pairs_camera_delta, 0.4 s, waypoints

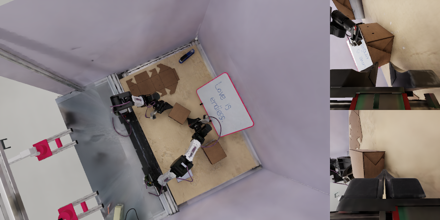R 192 71 1464, -24 -74 63, 65 36 67, 0. L 38 -21 1449, 77 48 42, -40 -15 91, 36. Camera 1490, 0 -9 -100

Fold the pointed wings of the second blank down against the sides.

R: position x=+3 y=+4 z=-8 rotation rx=+1.8 ry=-2.6 rz=-3.2 | L: position x=-13 y=+2 z=-5 rotation rx=-1.8 ry=+2.2 rz=+0.5 grip=+1
